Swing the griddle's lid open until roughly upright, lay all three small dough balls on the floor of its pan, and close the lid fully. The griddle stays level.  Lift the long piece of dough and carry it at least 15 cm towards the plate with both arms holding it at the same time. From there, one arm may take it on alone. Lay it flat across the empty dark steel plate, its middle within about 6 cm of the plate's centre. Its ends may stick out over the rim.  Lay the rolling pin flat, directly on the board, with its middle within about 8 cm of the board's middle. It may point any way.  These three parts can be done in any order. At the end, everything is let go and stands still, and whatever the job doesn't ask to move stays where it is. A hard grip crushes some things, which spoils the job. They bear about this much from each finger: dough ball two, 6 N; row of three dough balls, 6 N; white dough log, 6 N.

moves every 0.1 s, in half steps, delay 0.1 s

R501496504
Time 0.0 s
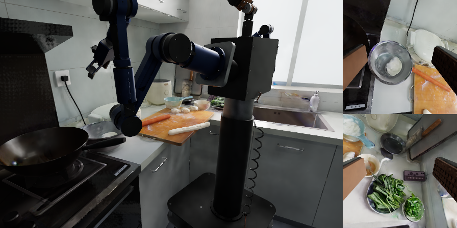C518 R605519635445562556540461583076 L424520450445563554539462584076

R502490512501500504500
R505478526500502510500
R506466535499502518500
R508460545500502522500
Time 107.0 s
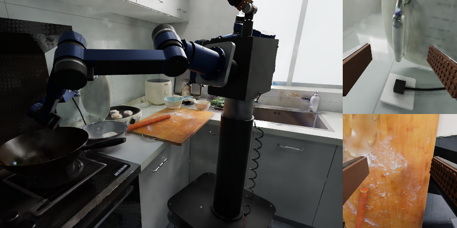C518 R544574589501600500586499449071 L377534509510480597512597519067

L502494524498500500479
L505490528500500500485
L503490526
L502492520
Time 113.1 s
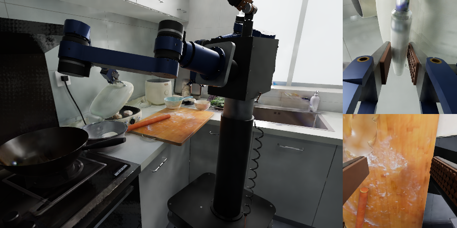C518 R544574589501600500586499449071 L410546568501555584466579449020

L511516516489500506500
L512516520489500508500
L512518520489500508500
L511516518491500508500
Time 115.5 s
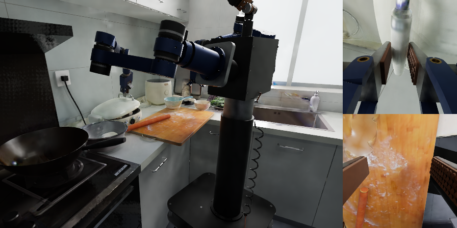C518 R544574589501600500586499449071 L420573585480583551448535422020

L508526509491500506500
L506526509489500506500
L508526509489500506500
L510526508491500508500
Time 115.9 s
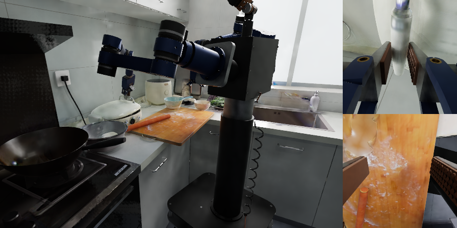C518 R544574589501600500586499449071 L421579586476586544447527420020

L508522509493500505500
L507518505492500503500
L503514504494500503500
L503508504498500502539
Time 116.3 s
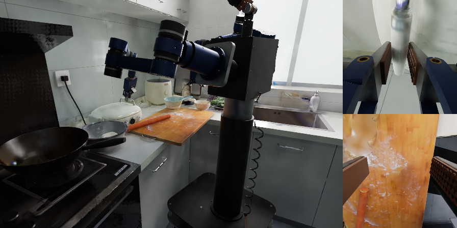C518 R544574589501600500586499449071 L422582588472587540446521418020

L500502502500500500539
L500500500500500500528
L500500500500500500509
hold
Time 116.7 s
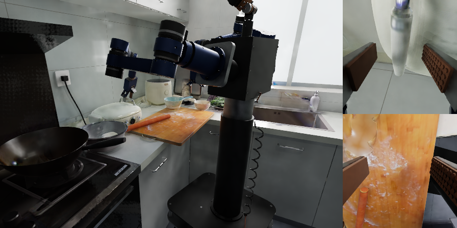C518 R544574589501600500586499449071 L421582588472587540446520418057

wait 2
L508474488
L518450476
L523430468500506502500
L527424459500514502500
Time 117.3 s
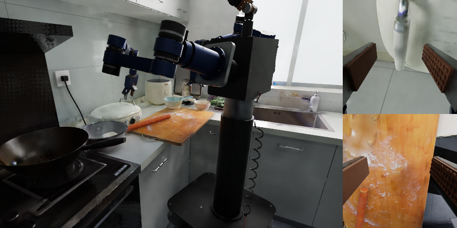C518 R544574589501600500586499449071 L426574584473587540445520419057

L525436459500522500500
L523454459500528500500
L524462461502530500500
L524464461502530500500
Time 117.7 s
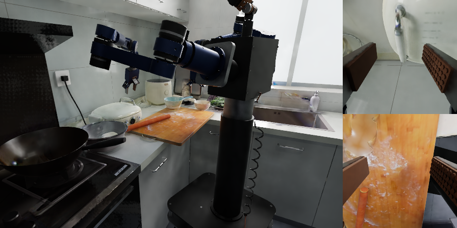C518 R544574589501600500586499449071 L432563575481587545429520432057

L523466459500530500500
L523464459500530500500
L510478478500516500500
L499494496
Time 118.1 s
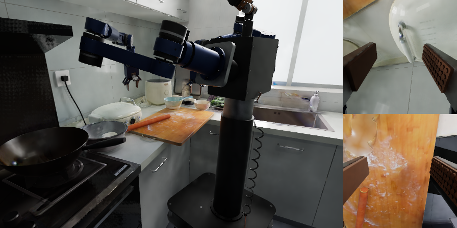C518 R544574589501600500586499449071 L436557567490587548417520447057

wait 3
L502502498
L503508495498506500500
L503514491496512503500
L506522487494516503500
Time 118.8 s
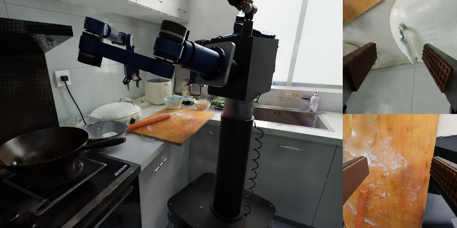C518 R544574589501600500586499449071 L437558567491588547415518451057

L509528482493522505500
L510532478493526505500
L512536476493528505500
L513538471491532508500
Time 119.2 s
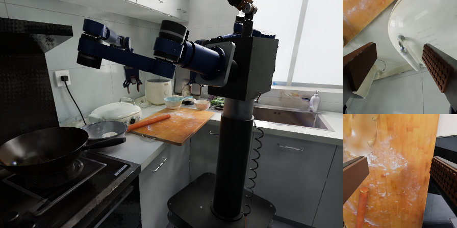C518 R544574589501600500586499449071 L439565562496590543406512468057

L515542469491536508500
L516544467491538506500
L520546464493540505500
L520544464495542505500
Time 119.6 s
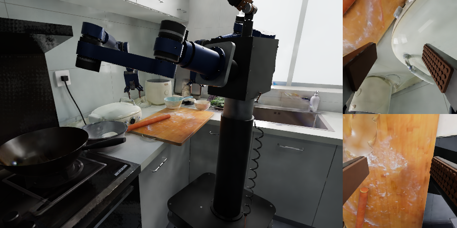C518 R544574589501600500586499449071 L443574555503593538400505497057

L520544462493542505500
L520542462495540505500
L522542462496542503500
L520538464496540503500
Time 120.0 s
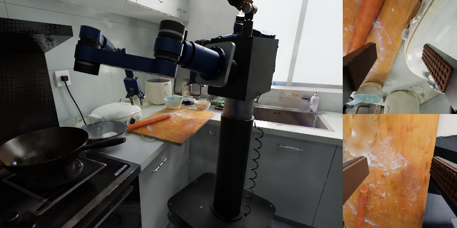C518 R544574589501600500586499449071 L448583547511594532405501530057

L520534466498538500500
L520532466500538500500
L518530466500534500500
L517528471500530500500
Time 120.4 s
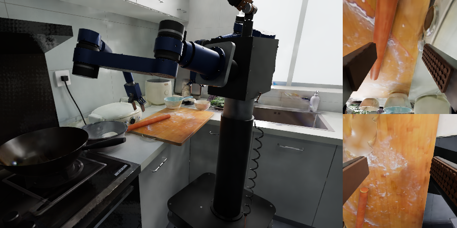C518 R544574589501600500586499449071 L452590540519594527417500556057

L516524475500526500500
L514518477502524500500
L511514482502518500500
L508510486500512500500
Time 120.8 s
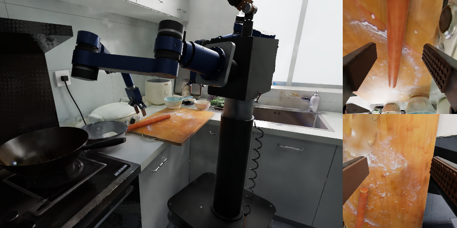C518 R544574589501600500586499449071 L455594535523594524429500570057

L505506493500508500500
L502504498
hold
hold
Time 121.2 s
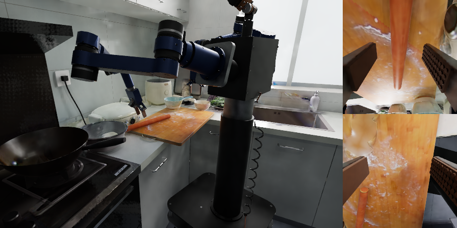C518 R544574589501600500586499449071 L456595534524594523431500572057

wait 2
L504510501
L507520507
L510526508
L510526508
L510526508
